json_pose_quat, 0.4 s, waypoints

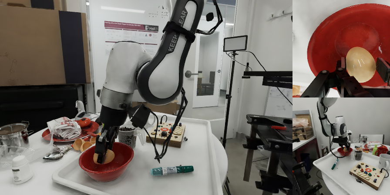R 633 165 59, 22 9 -97, -28 96 2, 49. Camera 345 492 322, 40 -90 -19, -91 -41 0
{"arm": {"position": [0.633, 0.165, 0.059], "rotation": [0.115, -0.140, 0.983, 0.028], "gripper": 0.049}}

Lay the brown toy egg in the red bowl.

{"arm": {"position": [0.622, 0.159, 0.039], "rotation": [0.113, -0.124, 0.985, 0.028], "gripper": 0.015}}
